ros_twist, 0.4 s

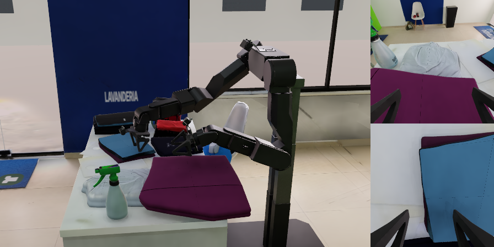R 608 -40 70, 17 -4 -98, 38 -92 10, 61. L 446 229 176, 94 -1 -34, -1 -100 0, 99. Camera 552 1788 853, -9 -94 -34, -100 10 0

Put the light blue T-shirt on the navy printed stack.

right_twist: {linear: {x: 0.000, y: 0.012, z: -0.018}, angular: {x: 0.00, y: 0.02, z: 0.02}}
right_gripper: {position: 0.061}
left_twist: {linear: {x: 0.000, y: 0.000, z: 0.000}, angular: {x: 0.00, y: 0.00, z: 0.00}}
left_gripper: {position: 0.099}
